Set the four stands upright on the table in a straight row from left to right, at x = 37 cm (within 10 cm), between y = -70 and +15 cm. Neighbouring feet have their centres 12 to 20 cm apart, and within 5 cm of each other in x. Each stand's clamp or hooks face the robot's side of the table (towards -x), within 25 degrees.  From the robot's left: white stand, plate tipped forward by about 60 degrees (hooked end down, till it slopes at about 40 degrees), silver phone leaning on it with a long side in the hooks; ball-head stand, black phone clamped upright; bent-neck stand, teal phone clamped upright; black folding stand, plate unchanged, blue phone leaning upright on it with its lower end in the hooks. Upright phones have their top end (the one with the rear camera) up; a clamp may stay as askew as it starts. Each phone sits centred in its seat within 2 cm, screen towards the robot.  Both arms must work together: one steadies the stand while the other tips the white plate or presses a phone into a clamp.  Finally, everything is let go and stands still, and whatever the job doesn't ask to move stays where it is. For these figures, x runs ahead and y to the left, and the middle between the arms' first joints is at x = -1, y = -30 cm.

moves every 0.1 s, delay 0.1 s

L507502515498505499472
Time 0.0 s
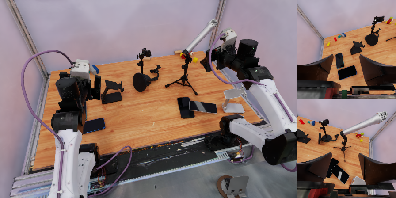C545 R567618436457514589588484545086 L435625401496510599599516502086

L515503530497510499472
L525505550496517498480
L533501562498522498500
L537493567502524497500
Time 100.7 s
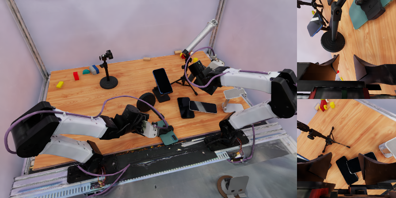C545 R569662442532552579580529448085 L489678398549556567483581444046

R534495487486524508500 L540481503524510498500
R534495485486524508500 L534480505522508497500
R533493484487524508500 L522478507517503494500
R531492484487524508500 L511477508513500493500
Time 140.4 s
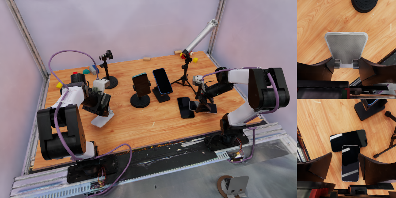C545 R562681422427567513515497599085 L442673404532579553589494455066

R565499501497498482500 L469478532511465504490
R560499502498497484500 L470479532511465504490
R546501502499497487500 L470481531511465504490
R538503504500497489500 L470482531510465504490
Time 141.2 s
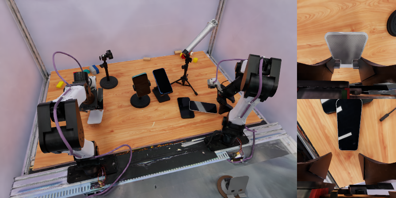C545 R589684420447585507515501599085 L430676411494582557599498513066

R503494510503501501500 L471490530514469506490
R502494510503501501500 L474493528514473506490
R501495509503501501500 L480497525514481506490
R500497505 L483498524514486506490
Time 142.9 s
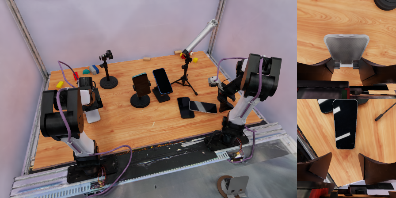C545 R590683423447584510516499599085 L423683419474574562592500539066

L498500499
L498500499
hold
hold
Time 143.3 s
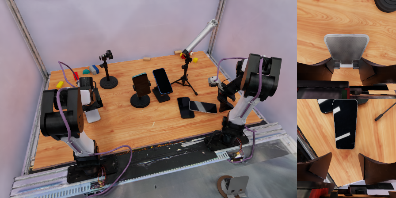C545 R590683423447584510516498599085 L423683420472573562591500541066

hold
R496508500
R492514501
R492515500
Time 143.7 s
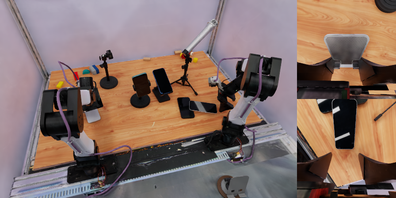C545 R590683424447584511516497599085 L423683420472573562591500541066

R489518496497501501500
R490517495497501501500
R491515494496501501500
R491515494497501501500
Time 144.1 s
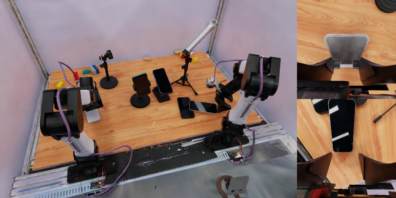C545 R588686425448584512515496599085 L423683420472573562591500541066

R492514494497501501500
R491514493497501502500
R491514493496501502500
R491514493496501502500
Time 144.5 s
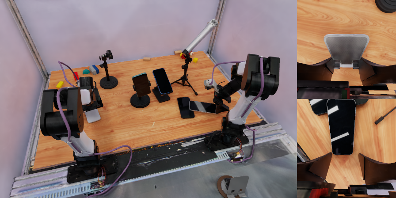C545 R587689425448584512516496599085 L423683420472573562591500542066

R491514493496500501500
R492513492497500501500
R494513492497500501500
R495513491497500501500
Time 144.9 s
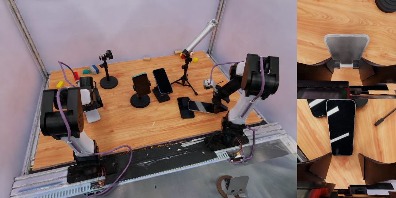C545 R585689426447584512517496599085 L423683420472574562591500542066

R496513490497499500500
R496513490497499500500
R496513490497499500500
R496513490497499500500
R496513490497499500500
R496513490497499500500
R496513490497498500500
R497512490497498500500
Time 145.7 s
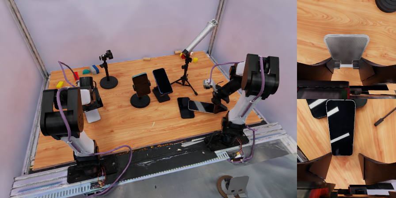C545 R585689426447584512518497598085 L423684420472574562591500542066

R497513490497498500500
R496512490497499500500
R499509490
R501505490
R500508490497500500500
R498510492
R496513492
R497513492
R497513491
R498513491497499499500
R499513491497498498500
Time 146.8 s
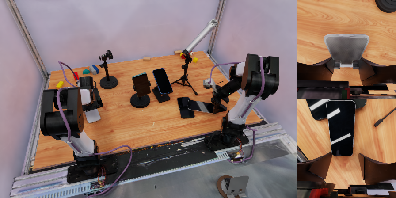C545 R584689426446583513519498598085 L423684420472574561591500542066

R499513491497498498500
R499513491498498498500
R500512491498498498500
R500512491497498498500
R500513491497498498500
R500513491497498498500
R500512491497498498500
R500512491497498498500
R500513491497498498500
R500513491497498498500
R502509490497499498500
R505505490497500498500
R503508490497500498500
R501510492
R499513492
R500513492
R500513491498500498500
R500513491498499498500
